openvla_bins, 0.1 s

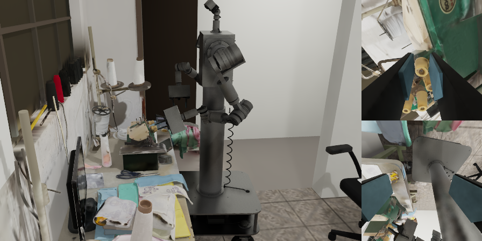R -6 -101 2273, 5 100 0, 99 -5 14, 81. L -135 36 1873, -93 36 6, 36 93 -2, 20. Base. Camera 841, 0 -94 -34

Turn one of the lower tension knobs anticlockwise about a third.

128 128 128 128 128 128 254 128 127 128 157 117 126 50 128 128 128
